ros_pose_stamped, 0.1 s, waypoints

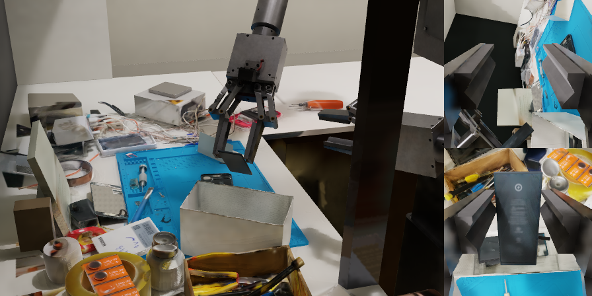R 505 149 188, 40 57 -72, 83 -55 2, 38. L 324 103 190, 48 -86 -16, -23 5 -97, 42. Camera 717 917 561, -22 -88 -42, -97 24 0
right_pose: {position: {x: 0.5049, y: 0.1492, z: 0.1882}, orientation: {x: -0.814, y: -0.443, z: -0.335, w: 0.170}}
right_gripper: {position: 0.0382}
left_pose: {position: {x: 0.3241, y: 0.1029, z: 0.1898}, orientation: {x: -0.255, y: 0.716, z: -0.641, w: 0.105}}
left_gripper: {position: 0.0416}

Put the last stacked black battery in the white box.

right_pose: {position: {x: 0.5032, y: 0.1512, z: 0.1875}, orientation: {x: -0.815, y: -0.441, z: -0.335, w: 0.172}}
right_gripper: {position: 0.0321}
left_pose: {position: {x: 0.3242, y: 0.1023, z: 0.1903}, orientation: {x: -0.254, y: 0.716, z: -0.642, w: 0.105}}
left_gripper: {position: 0.0411}
